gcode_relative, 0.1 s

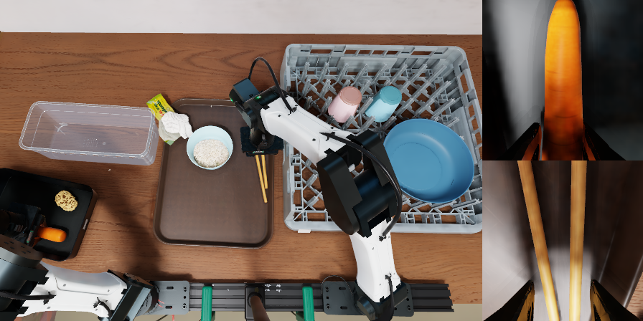R 361 -15 19, 0 0 -100, 6 -100 0, 35. L 147 528 24, 0 1 -100, 98 -20 0, 26. Camera 63 34 792, 33 0 -94, 0 -100 0

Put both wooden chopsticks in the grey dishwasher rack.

T1 G91 G1 X0.0 Y0.0 Z0.0 A0.3 B0.1 C-0.1 S28.9
T2 G91 G1 X0.0 Y0.0 Z0.0 A0.0 B0.0 C0.0 S7.6
